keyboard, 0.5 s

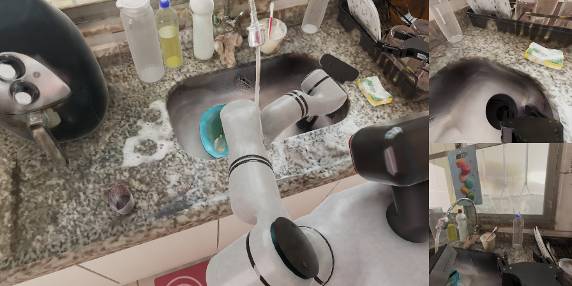R 460 531 635, -52 28 81, 84 1 53, 64. L 332 740 567, 35 82 46, 75 5 -66, 33. Camera 869, 0 86 52, 100 0 0

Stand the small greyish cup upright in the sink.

L> a61 r41 s27
